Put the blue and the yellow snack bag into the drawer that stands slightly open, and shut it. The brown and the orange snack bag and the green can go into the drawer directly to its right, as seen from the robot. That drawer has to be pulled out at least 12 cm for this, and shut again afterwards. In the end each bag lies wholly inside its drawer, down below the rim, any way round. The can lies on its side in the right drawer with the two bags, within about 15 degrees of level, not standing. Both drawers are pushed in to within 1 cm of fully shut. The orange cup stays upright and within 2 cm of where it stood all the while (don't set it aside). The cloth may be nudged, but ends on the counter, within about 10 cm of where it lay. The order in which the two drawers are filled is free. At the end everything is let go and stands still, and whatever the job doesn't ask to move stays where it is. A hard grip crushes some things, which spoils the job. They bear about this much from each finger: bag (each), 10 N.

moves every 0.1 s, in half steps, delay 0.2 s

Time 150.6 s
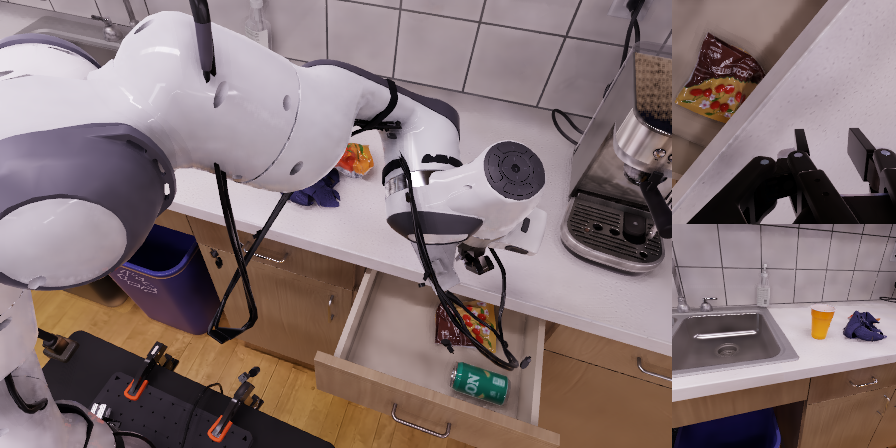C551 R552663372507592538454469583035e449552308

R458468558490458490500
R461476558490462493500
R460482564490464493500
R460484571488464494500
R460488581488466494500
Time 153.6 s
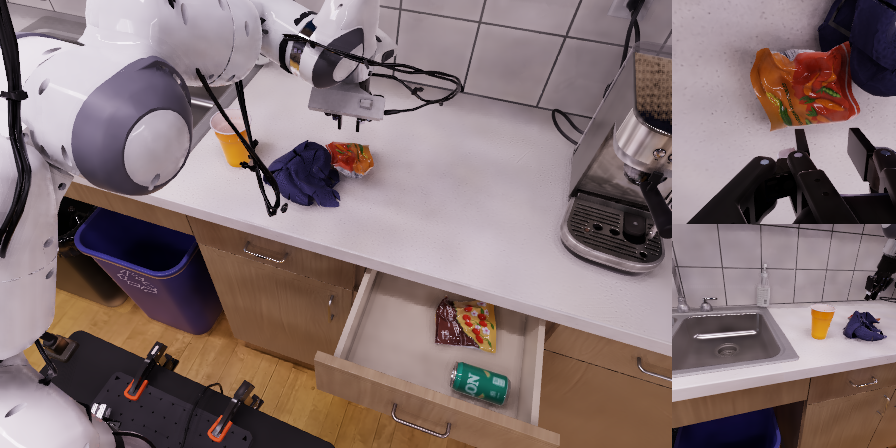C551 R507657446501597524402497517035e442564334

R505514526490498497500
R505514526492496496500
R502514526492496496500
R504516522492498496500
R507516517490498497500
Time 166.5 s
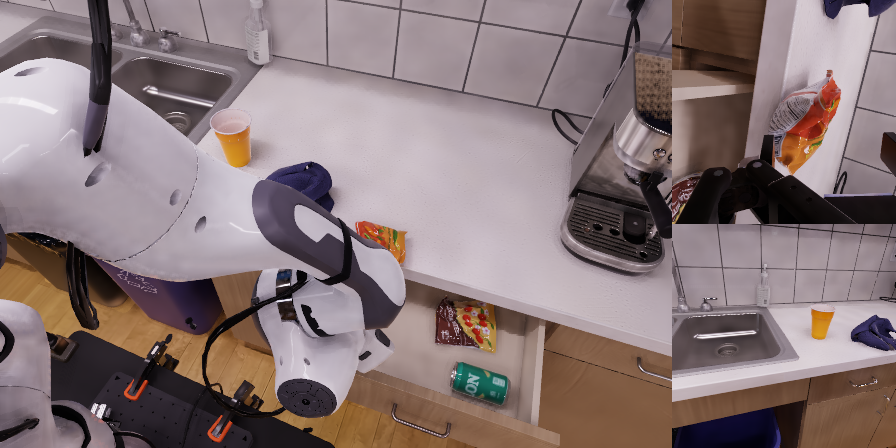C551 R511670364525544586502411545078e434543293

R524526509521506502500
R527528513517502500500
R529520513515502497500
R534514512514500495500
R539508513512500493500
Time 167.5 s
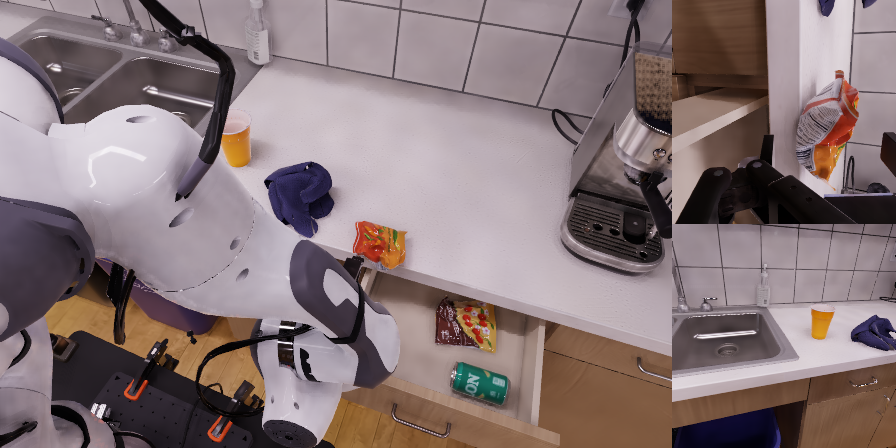C551 R509678364527535590513406533078e444547295

R539498509508500491500
R537494510508500491500
R536492508507500490500
R536492508506500491500
R531496505505500494500
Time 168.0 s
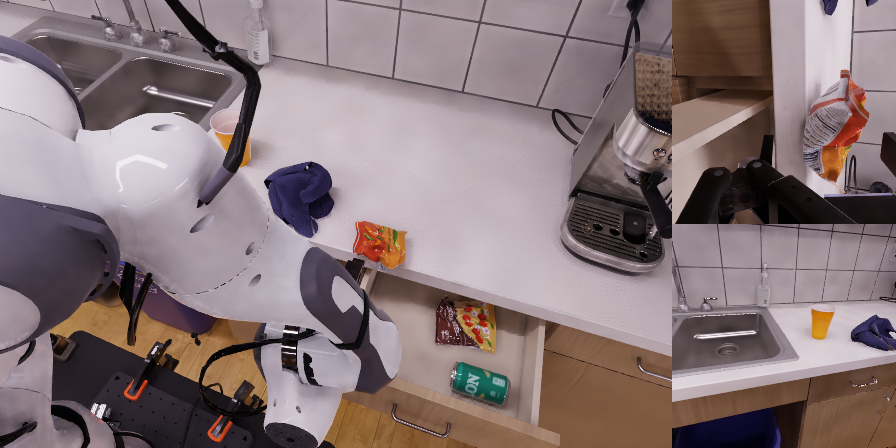C551 R510680365527534590513406532078e447548296

R521500505
R510502503
hold
hold
R496496501
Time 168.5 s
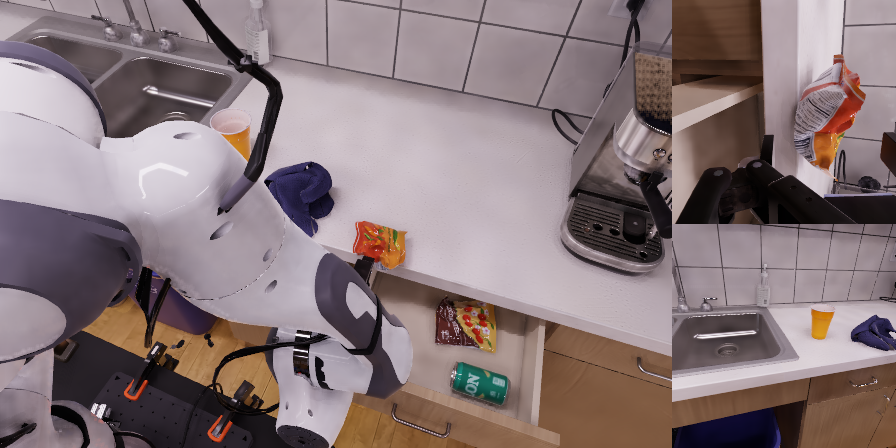C551 R515679365529531591510405529078e450550296

R496496501
R496496501
R496496501
R496496501
R496496501
R496496501
R496496501
R497502502503498498500
R499510506509498496500
R501520512514498495500
R504532512516500495500
R513534521515502497500
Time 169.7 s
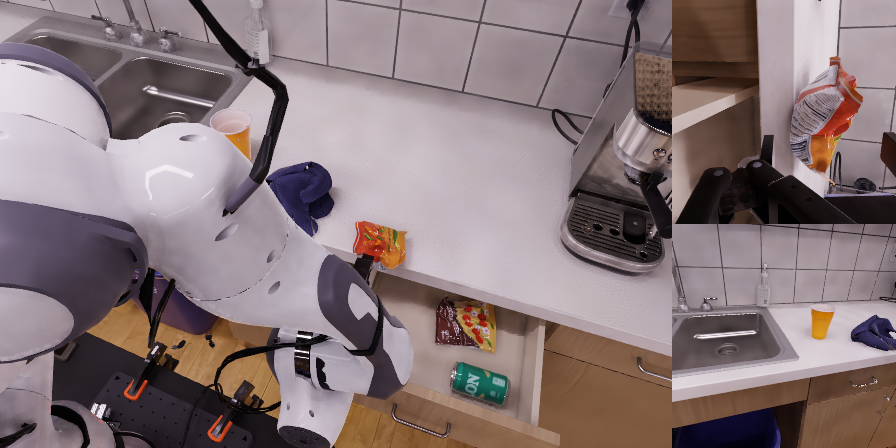C551 R514678367528527592508404526078e452551297

R524528529510504497500
R530520540508504497500
R529512546508502497500
R521510539506502498500
R517512537
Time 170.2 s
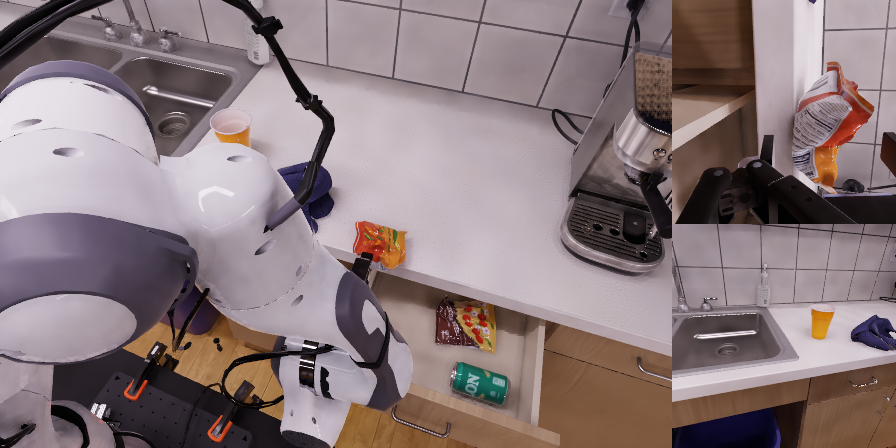C551 R515680371528520594506402519078e457555298

R515514531503502498500
R514514529
R514514529
R512516523503502500500
R512510523504502499500
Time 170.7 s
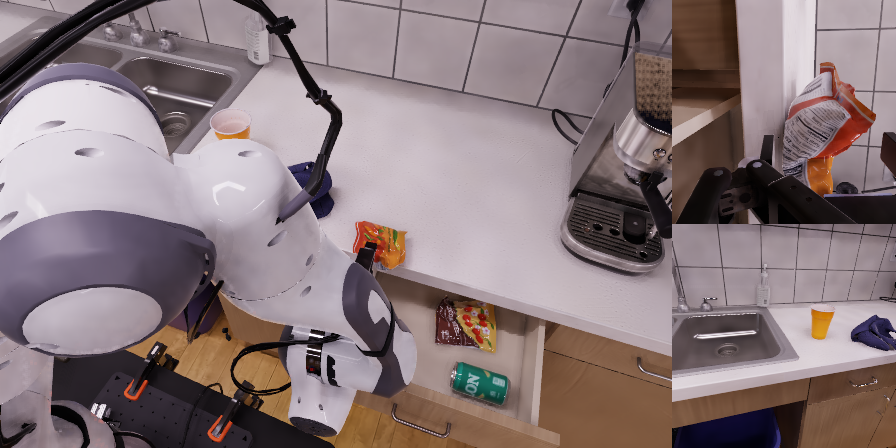C551 R517680376528518594505402517078e458556300

R511506522506502498500
R511508519506502498500
R509510516
R508514511
R507514510
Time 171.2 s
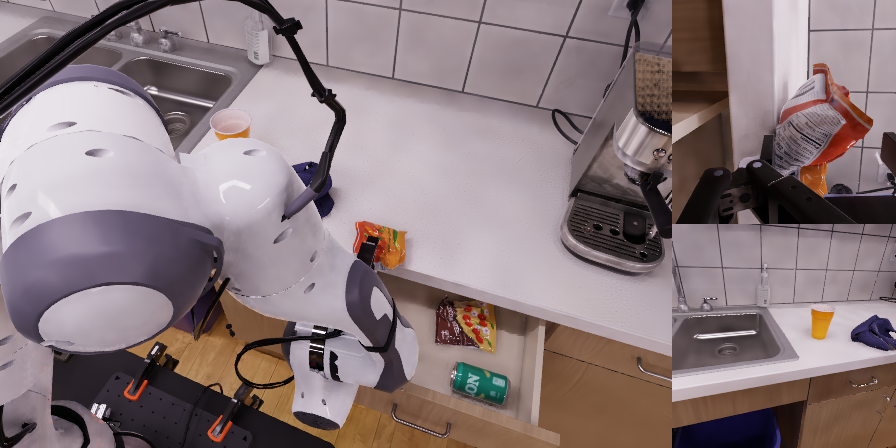C551 R518678378528514595504401514078e459557301

R506514508
R506514508
R506514508
R505512506
R502506503
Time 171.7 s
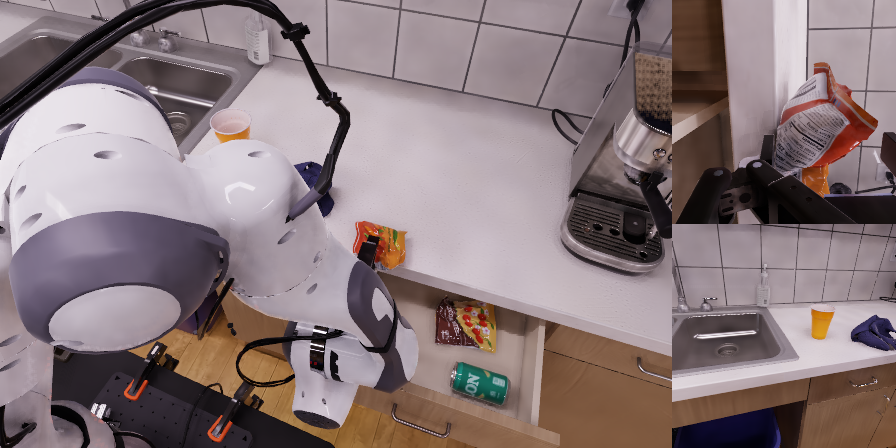C551 R518679379529514595504401513078e460557301

hold
hold
hold
R499496498
hold
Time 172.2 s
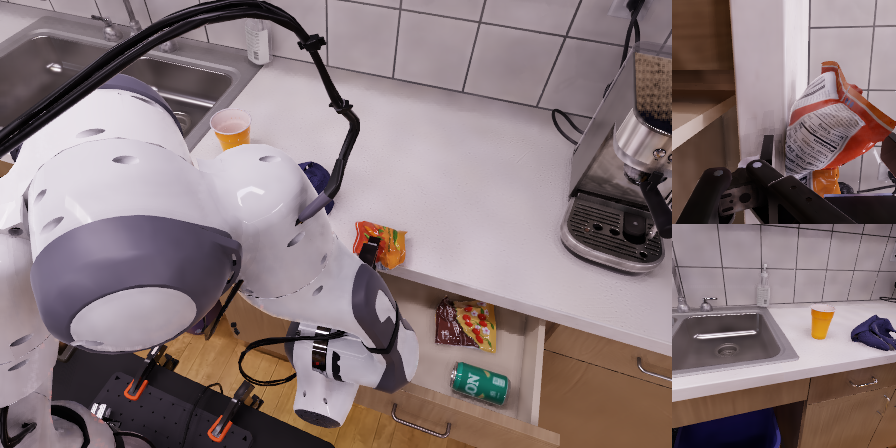C551 R519681380529514595504401513078e462559302

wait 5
R499496498500500500474
R499496498500500500474
R499496498500500500477
R499496498500500500486
R499498498500500500495
hold
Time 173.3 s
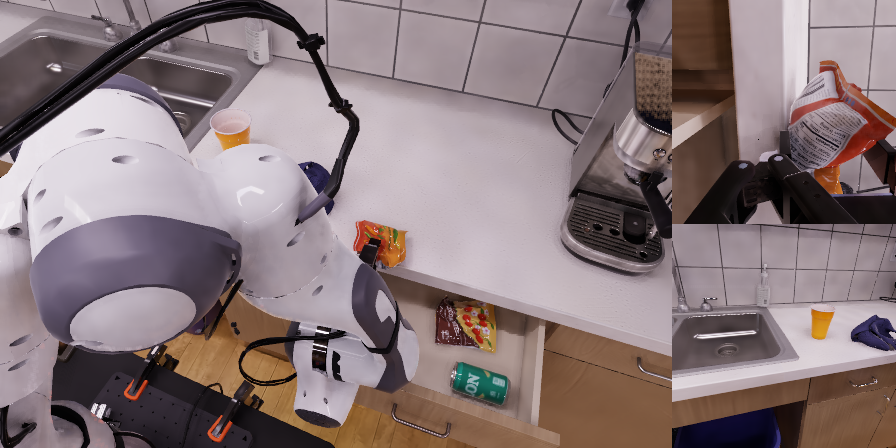C551 R519680380529514595504401513054e461559302

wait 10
R500490500
R500482500
R499474496
R498468494
R495466489
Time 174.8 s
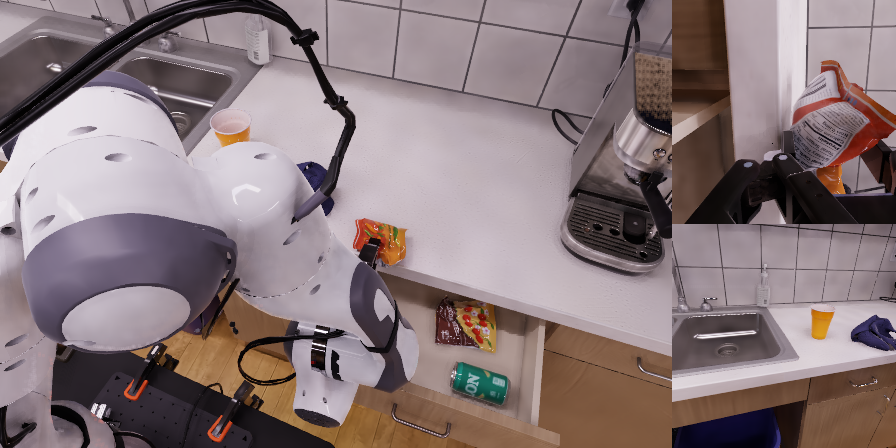C551 R519679380529513595503401513052e460558301

R494466485
R495478486
R497488490498500507500
R498498494498500507500
R499504496496498505500
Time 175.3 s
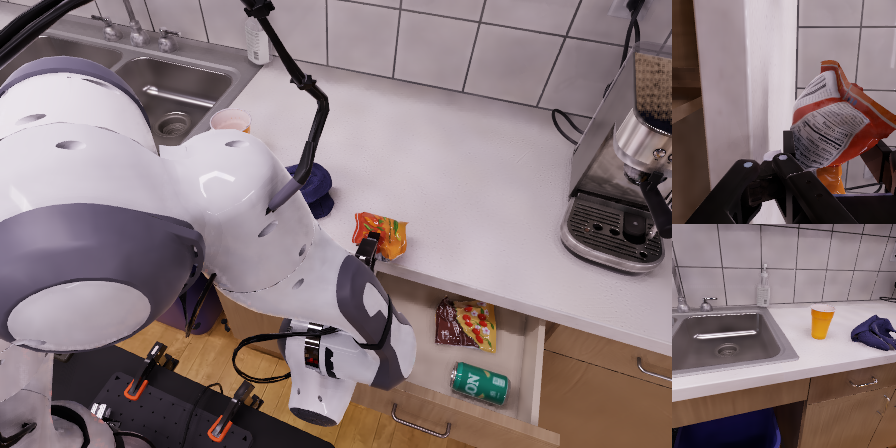C551 R518673378530512595502401512052e456554300

R502506496496498505500
R502506496496498505500
R502506496
R503502498
hold
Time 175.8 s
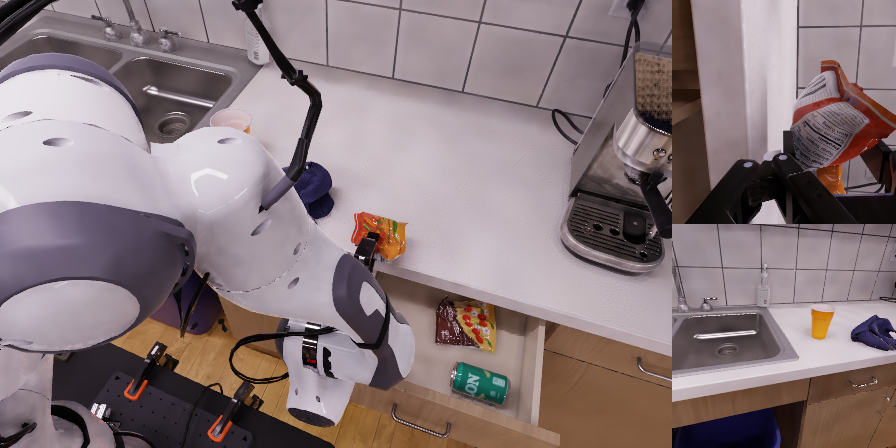C551 R518673378530513595504401513052e455554299

R503500500
R504500502
R504502502
R504502502
R502502503
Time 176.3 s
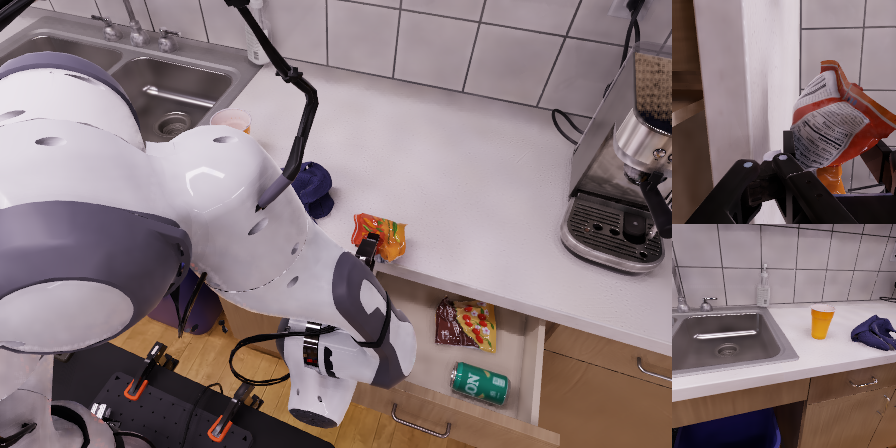C551 R518673377529514595504401513052e455553299

R501502502
R501504502
R500504503
R502504493494500502500
R504504485491500504500
R506502471484500505500
R509494459479500505500
R511488445472500508500
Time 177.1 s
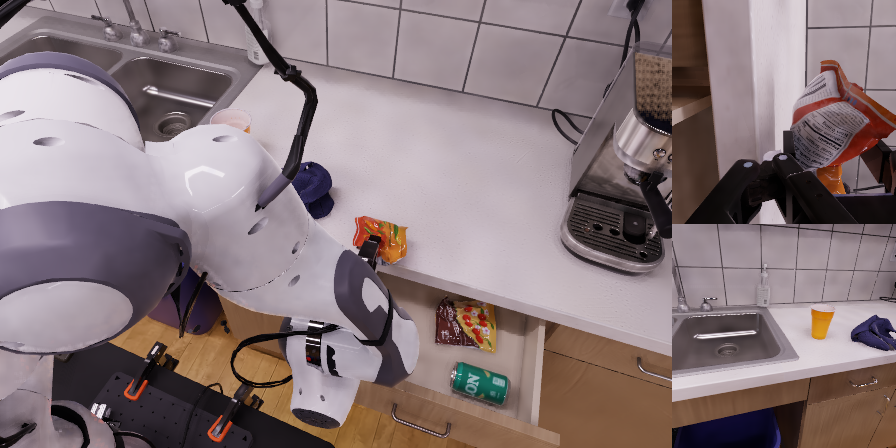C551 R519675376528519594506402518052e453552298

R514484435467502509500
R514482428463502510500
R512482425461502511500
R513492426459500512500
R516502431459500512500
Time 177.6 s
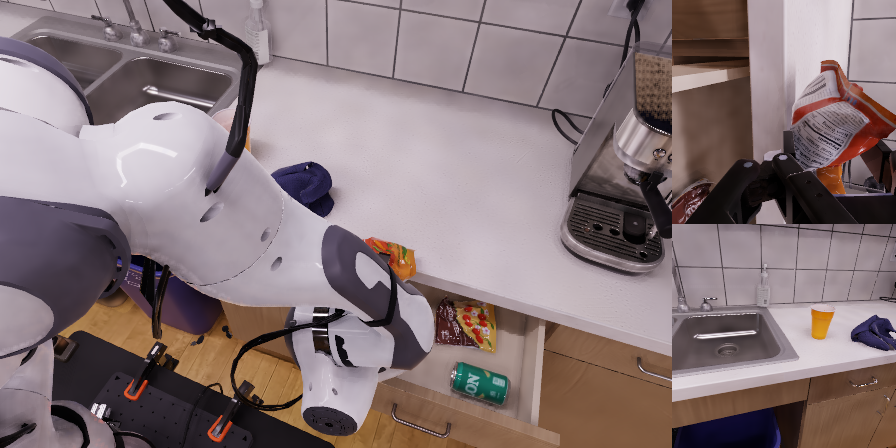C551 R523676363527542587512409540052e447548295

R524526445468500511500
R532548456474500509500
R529560469482498509500
R531580488484498509500
R531598505484498509500
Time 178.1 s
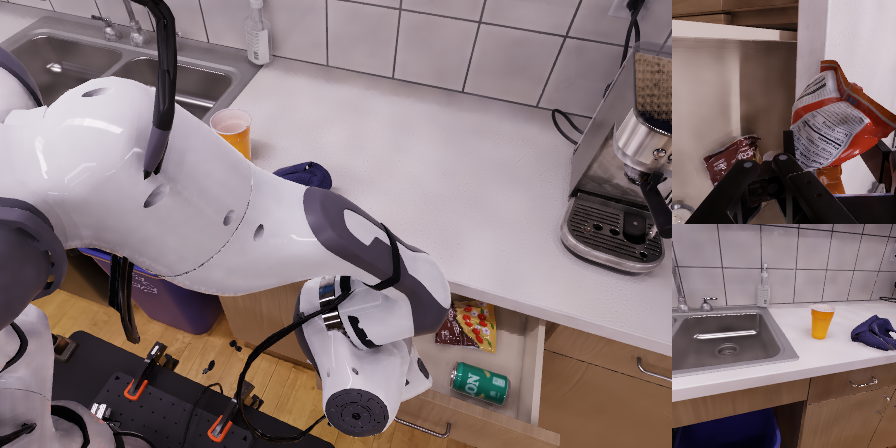C551 R528677352525560576517420557052e443546294

R527606527486498508500
R522610543489496508500
R519610556492496506500
R518606561492498503500
R518604561492500503500
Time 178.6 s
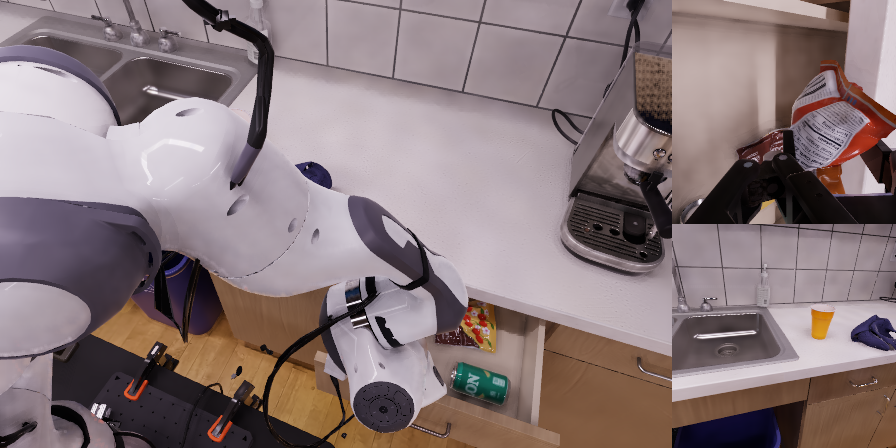C551 R533692352521568570520426565052e454553299

R517598560493500500500
R513578548
R510568540496498498500
R508560534
R506550528496498498500
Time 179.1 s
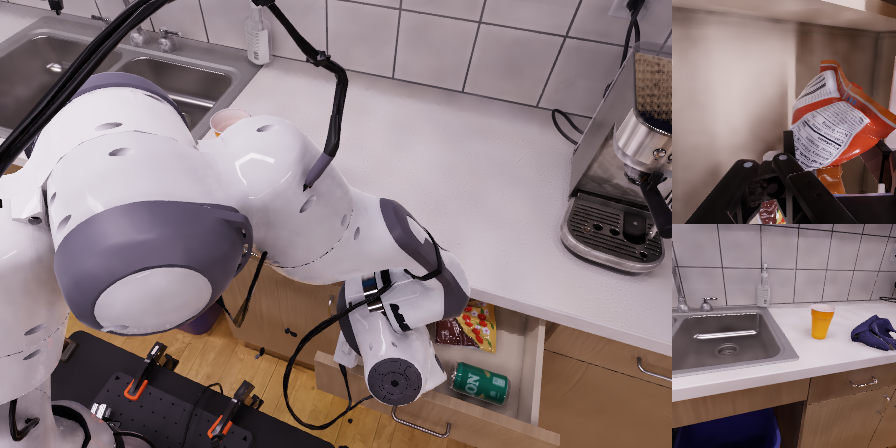C551 R536705360520571568523430567052e463562306

R503548528
R500544527
R498540528
R497534522
R495534521496498498500
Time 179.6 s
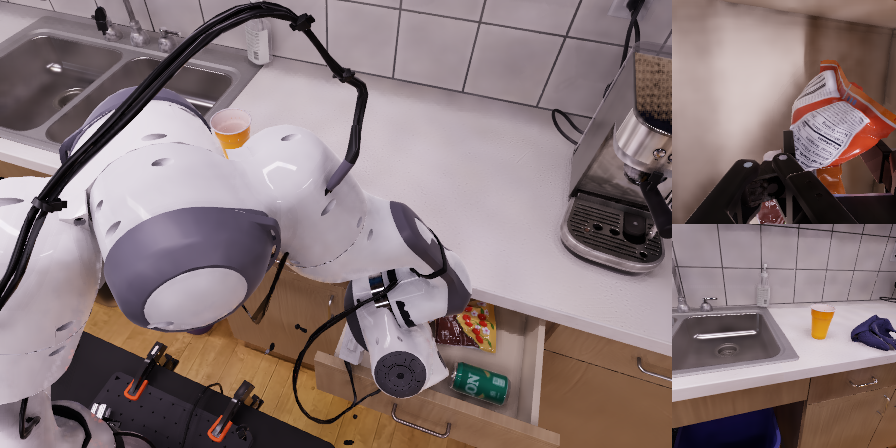C551 R538710363519572567523431568052e467566309

R495532521
R495534524
R493534525
R493532520
R490528517
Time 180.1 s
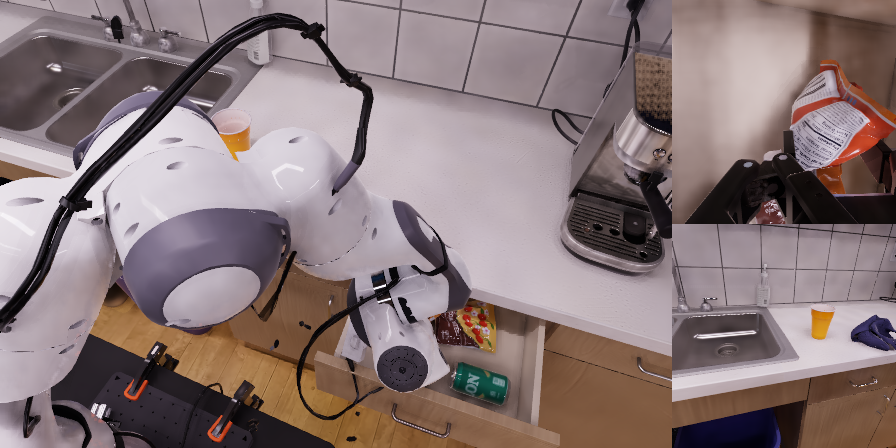C551 R539712365519573566522431569052e468568310

R489524513
R489520513
R489518513
R489518513
R490518510
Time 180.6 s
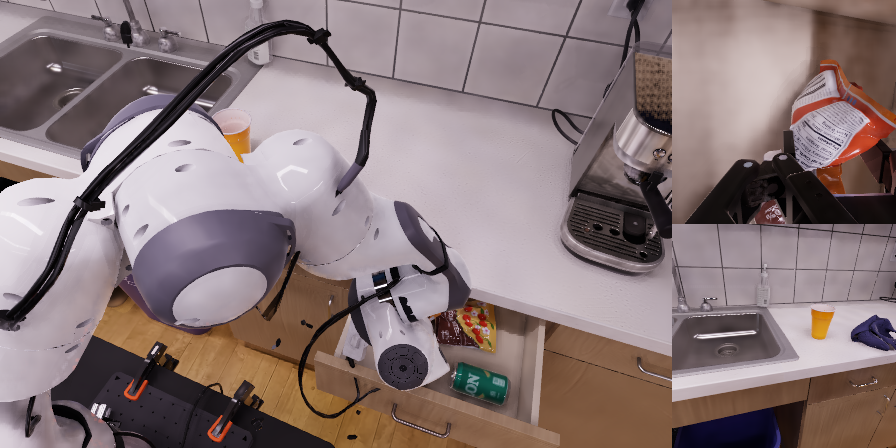C551 R540714366519573566523431569052e469570311

R492514506
R497508502
hold
hold
hold
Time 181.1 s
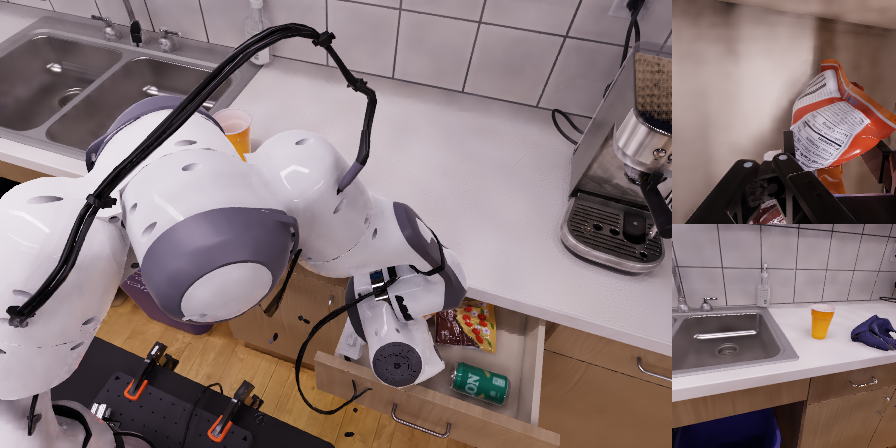C551 R538716367520573566522431569052e469571312

hold
R499502498498500501516
R499502498498500501516
R499500498498500501513
R501498502500500500505
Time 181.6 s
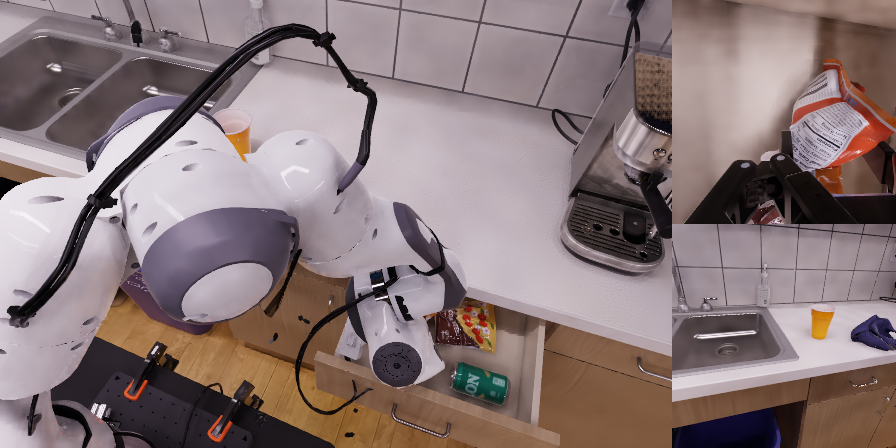C551 R538716367520573565522432570063e469571312

R502494503
R502494503
R501494502
R500496500
hold
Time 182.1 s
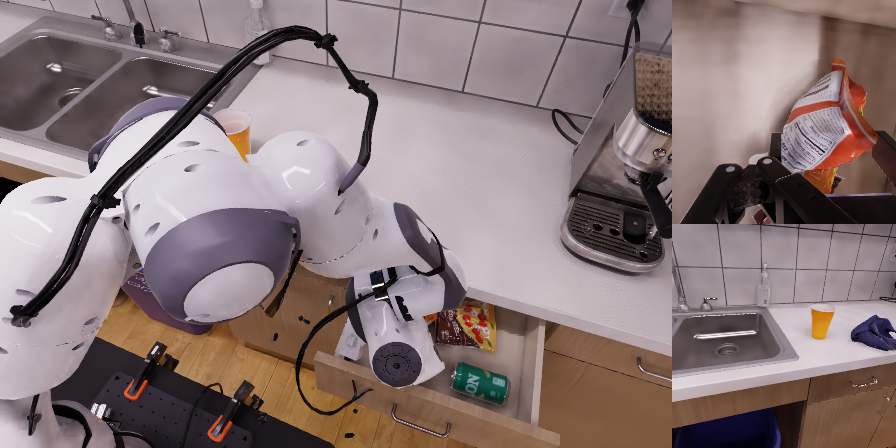C551 R538717367520573565522432570068e469571312

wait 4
R495500494496500501500
R495504489491500504500
R491508482485500506500
R489512478480500507500
R489512475479500508500
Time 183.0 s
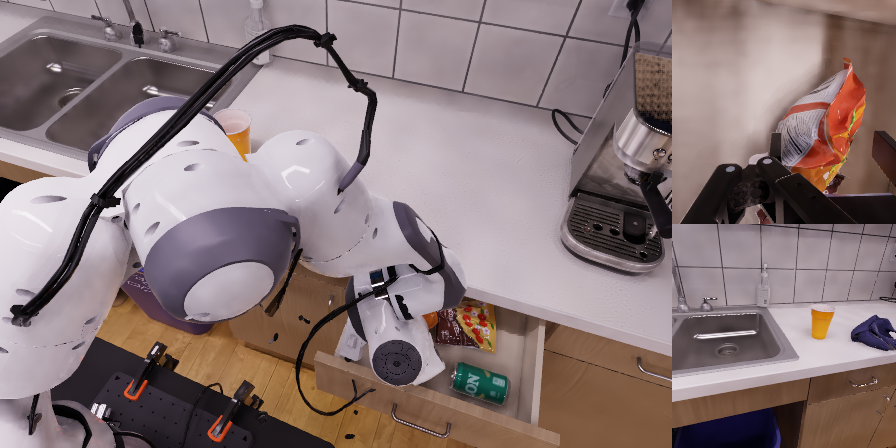C551 R538718365519576562522435573068e469571313

R489510475477500509500
R486500461475502511500
R483490446473502510500
R481460447477502509500
R475432452482502509500
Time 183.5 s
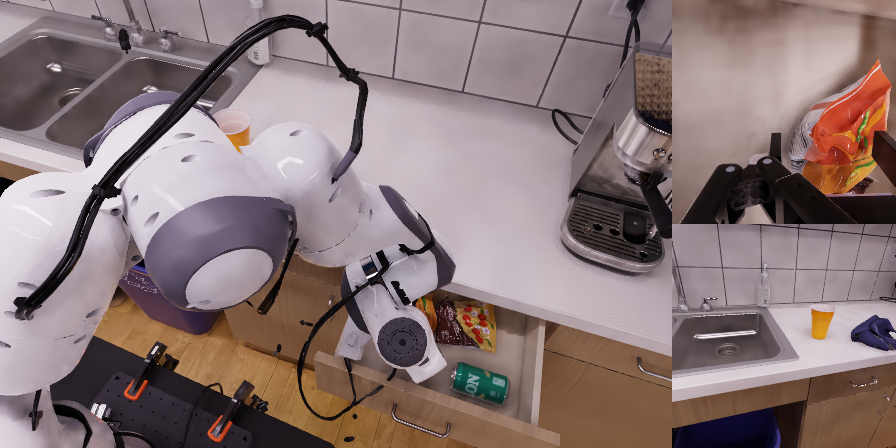C551 R537720360516585549524448582068e467570315

R474400467488502507500
R469376478492502506500
R467368485495502506500
R462370486496502508500
R459386485497502510500
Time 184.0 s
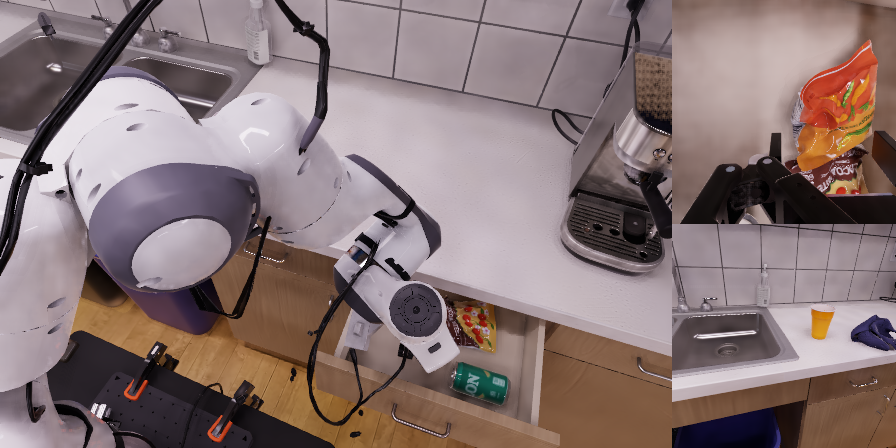C551 R539705356515590541525457587068e458561313

R455402486498502511500
R455426486501500512500
R455442486501500512500
R459468485501500512500
R461486487501500512500
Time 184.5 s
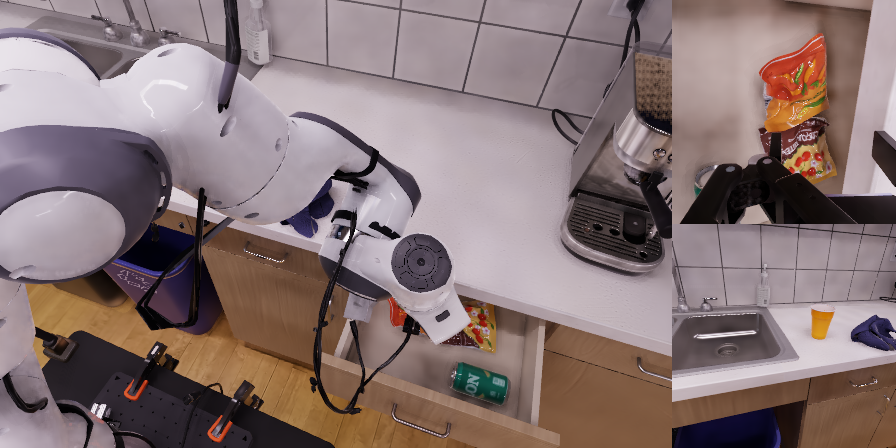C551 R538686356516591539525458587068e447551308

R463498487501498512500
R467504489501498512500
R468504491501498512500
R470502490501498512500
R476500491500500507500
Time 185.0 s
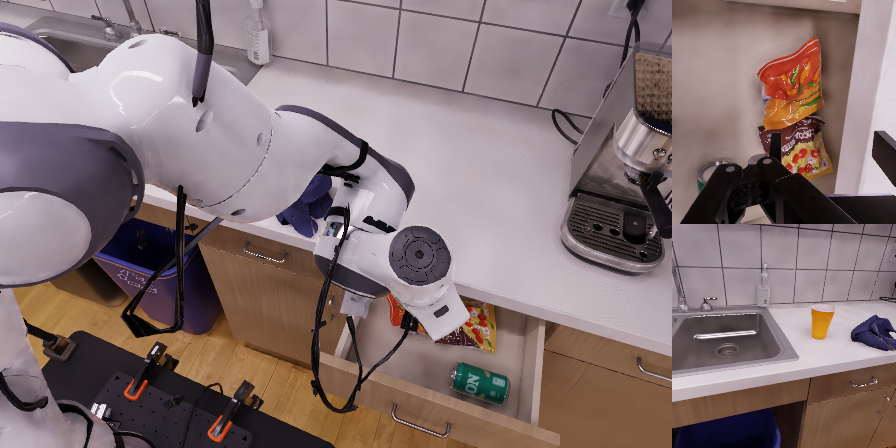C551 R537684355515591539526459587068e445549306

R484496495
R490496500
R494498502
hold
hold
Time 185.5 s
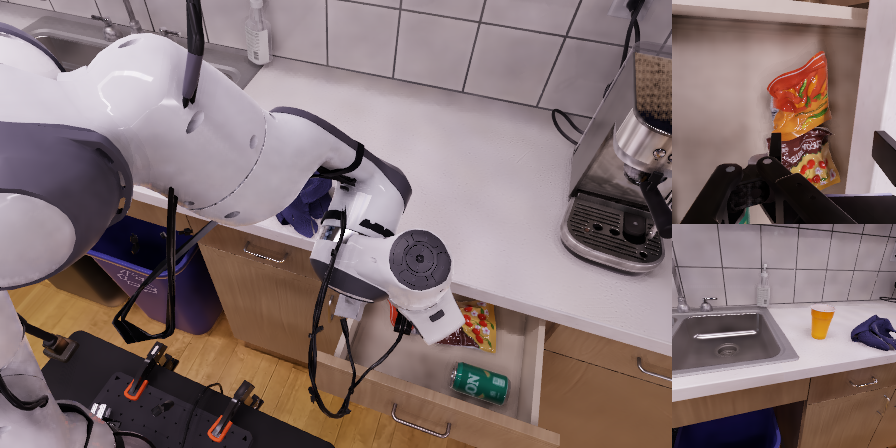C551 R533684354512591539527459587068e443549305

R504502499
R504502499
R504502499
R504502499
R504502499
R504502499
R504502499
R504502485500500500460
R503504470498500501460
R500506446498500501460
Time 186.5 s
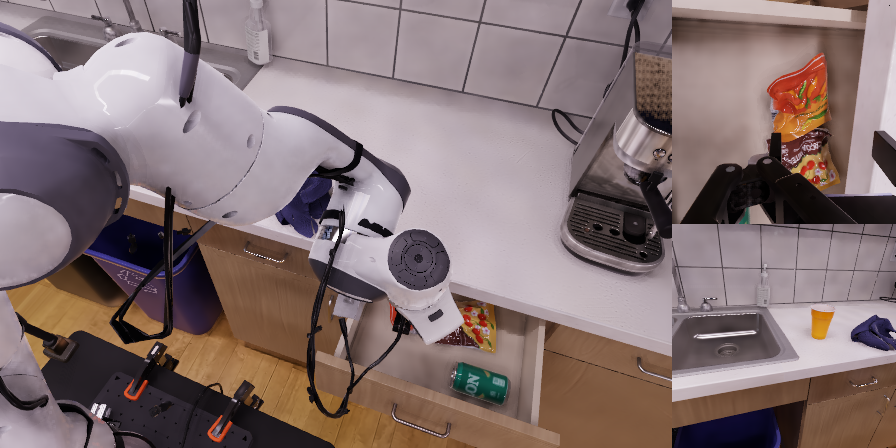C551 R533684354512591539527459587065e443548305

R497508428497500502460
R492508412498500501460
R489504404498498501463
R486498416500496500472
R486494416500496500481
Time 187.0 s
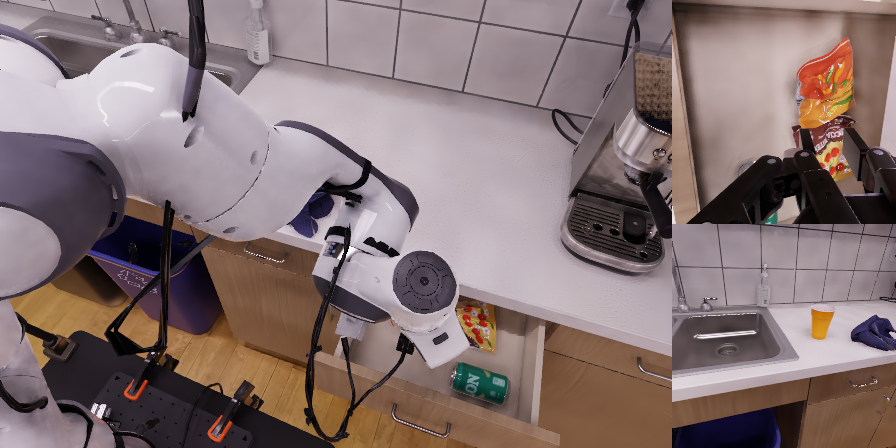C551 R535686341512593536531462587019e444548303

R485494415500496500490
R484496410
R486496433
R486496431500496500500
R487496428
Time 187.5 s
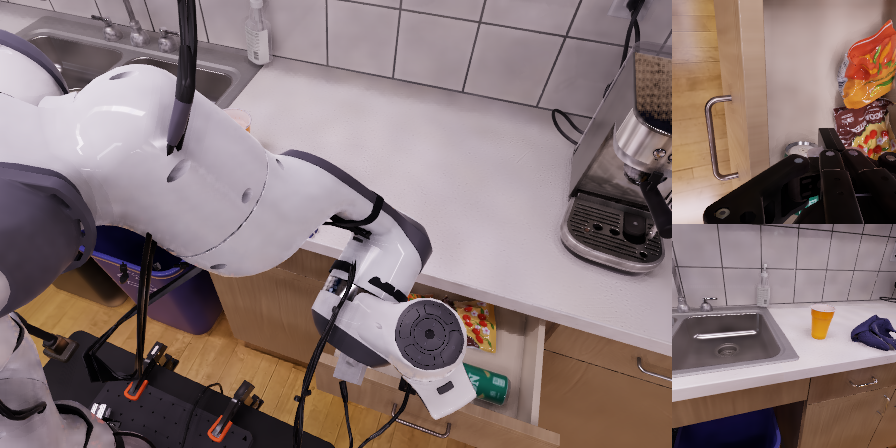C551 R534687325512593534532464587000e443547298

R486498416500496500500
R487508408500496500500
R489516407500498500500
R490516428
R493540453
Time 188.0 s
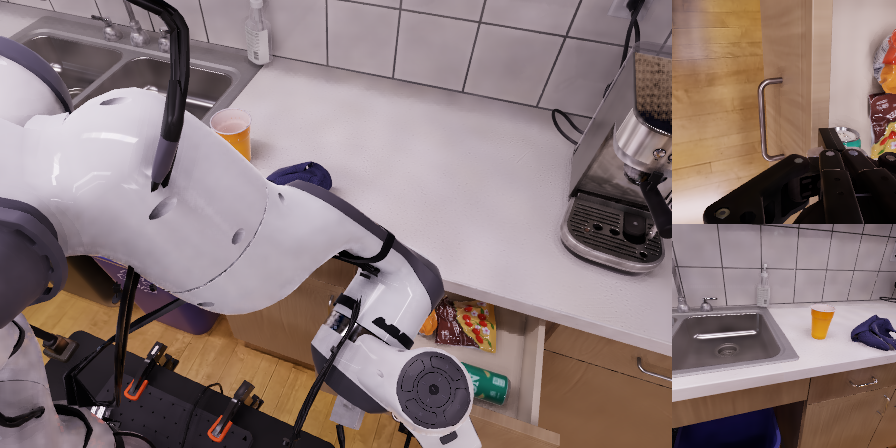C551 R532689309512594532534466588000e444546294

R496564471503494498500
R501560484
R505578494
R514588502
R521572505
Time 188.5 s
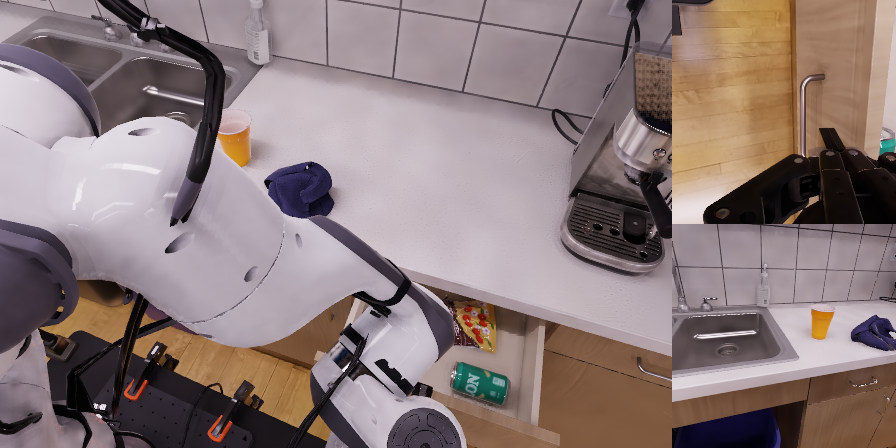C551 R529696302511594533534465588000e448549294

R524584502
R526592501501498494500
R526574498500500493500
R526576495498500494500
R525576497498500494500
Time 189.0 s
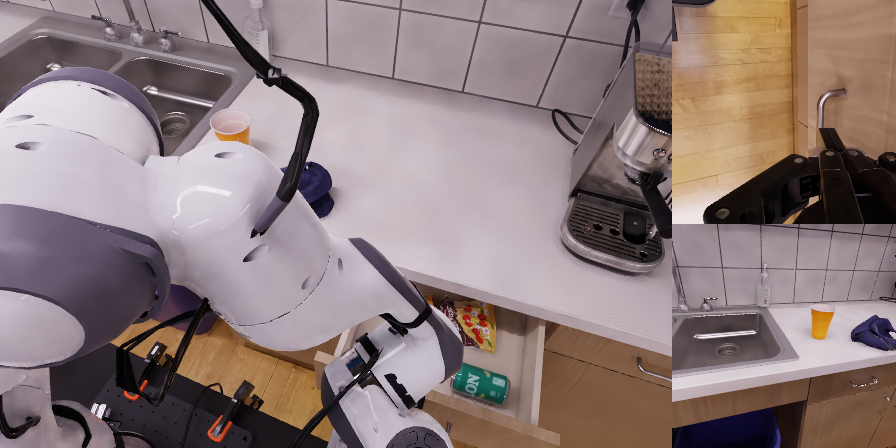C551 R529709304510593535533463587000e457555297

R526570501500498493500
R526564501498498494500
R526552505498498494500
R527538513500500493500
R529526519500500493500
